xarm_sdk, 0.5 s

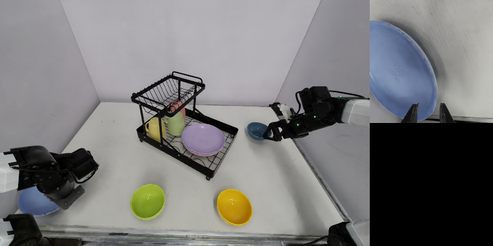R 361 -348 148, 45 25 -85, -31 94 12, 90. L 148 382 68, 26 37 -89, -44 -78 -45, 26. Camera -90 4 591, 76 0 -66, 2 -100 1
right.set_servo_cartesian([361.3, -347.7, 148.1, 172.2, 30.4, -165.9])
right.set_gripper_position(801)
left.set_servo_cartesian([148.5, 382.4, 67.9, -153.2, -2.2, -30.7])
left.set_gripper_position(233)

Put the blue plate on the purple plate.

right.set_servo_cartesian([361.0, -347.9, 147.8, 172.2, 30.4, -165.9])
right.set_gripper_position(792)
left.set_servo_cartesian([140.3, 390.5, 68.3, -152.1, 0.2, -30.1])
left.set_gripper_position(238)
